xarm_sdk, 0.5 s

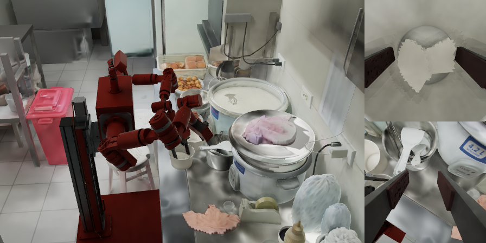R 420 -214 244, 44 23 -87, 46 -89 0, 42. L 321 -81 47, 20 -23 -95, -74 -67 1, 88. Camera 116 -1551 1293, 11 82 -56, 99 -14 0
right.set_servo_cartesian([420.0, -214.1, 244.4, 179.9, -29.5, 27.7])
right.set_gripper_position(378)
left.set_servo_cartesian([321.3, -81.0, 47.0, 179.6, -17.4, -47.6])
left.set_gripper_position(800)

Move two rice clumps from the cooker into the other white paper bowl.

right.set_servo_cartesian([422.2, -213.1, 245.7, 180.0, -29.3, 27.8])
right.set_gripper_position(375)
left.set_servo_cartesian([323.0, -81.8, 101.2, 181.3, -20.1, -46.4])
left.set_gripper_position(794)
